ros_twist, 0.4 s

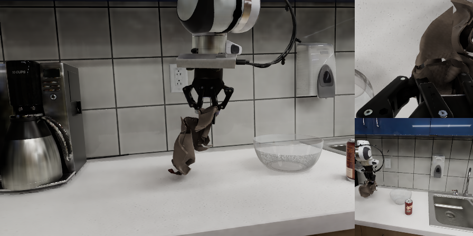R 644 146 173, 18 1 -98, 44 90 9, 33. Camera 5 340 244, 98 -17 -10, -18 -98 -5

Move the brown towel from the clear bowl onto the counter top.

twist: {linear: {x: 0.000, y: 0.016, z: -0.076}, angular: {x: -0.01, y: 0.11, z: 0.01}}
gripper: {position: 0.000}
